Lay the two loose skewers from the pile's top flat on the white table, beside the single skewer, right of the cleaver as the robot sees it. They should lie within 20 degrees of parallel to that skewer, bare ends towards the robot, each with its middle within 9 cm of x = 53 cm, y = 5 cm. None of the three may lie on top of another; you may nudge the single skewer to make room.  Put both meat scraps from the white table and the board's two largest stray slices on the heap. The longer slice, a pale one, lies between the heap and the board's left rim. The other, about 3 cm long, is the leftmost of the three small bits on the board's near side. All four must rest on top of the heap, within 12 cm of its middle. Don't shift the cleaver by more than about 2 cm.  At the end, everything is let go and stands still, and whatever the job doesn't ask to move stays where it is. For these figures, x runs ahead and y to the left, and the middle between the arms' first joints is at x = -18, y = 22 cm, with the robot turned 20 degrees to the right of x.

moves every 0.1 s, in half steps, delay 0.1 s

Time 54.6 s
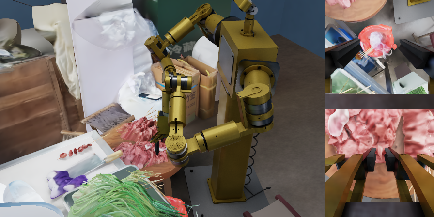C535 R497842657474596492446492584015e497746727 L504796572500600500600500491077e512730512

R500500500500500500494
hold
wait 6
R500500500500500500511
R500500500500500500511
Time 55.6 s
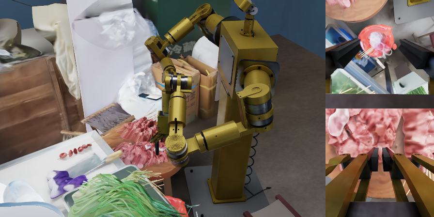C535 R497842657474596492446492584010e497746727 L504796572500600500600500491077e512730512

R500500500500500500508
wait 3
R498502500
R498504500
R500504498
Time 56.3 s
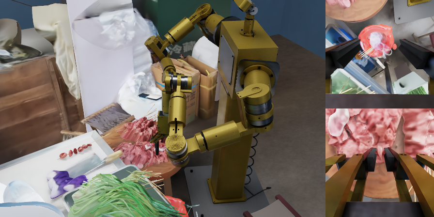C535 R497842656475596492446492584017e497746727 L504796572500600500600500491077e512730512

hold
hold
hold
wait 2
R500502500500500500491
